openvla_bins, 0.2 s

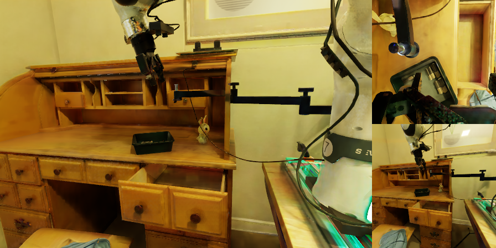R -97 -144 662, 34 90 25, -22 34 -92, 83. Camera 266, -3 -98 -20

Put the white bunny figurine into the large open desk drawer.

128 134 144 126 130 124 255
